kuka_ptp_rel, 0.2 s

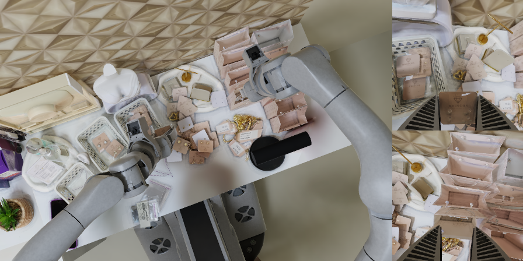R joints 40 -38 -136 -69 152 -70 -30, 583 -291 202, 15 0 -99, 12 -99 1, 46. L joints -29 36 123 -105 -166 17 41, 554 -3 137, 30 -30 -91, -7 -95 29, 56. Camera 388 -42 1386, 11 -4 -99, -35 -94 0

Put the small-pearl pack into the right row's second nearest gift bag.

R: PTP_REL {A1 2.93, A2 -9.22, A3 5.23, A4 -13.58, A5 -13.98, A6 0.07, A7 7.20}
R: GRIP(65.0)
L: PTP_REL {A1 4.11, A2 4.38, A3 -4.61, A4 2.67, A5 0.84, A6 7.46, A7 -7.53}
L: GRIP(51.6)
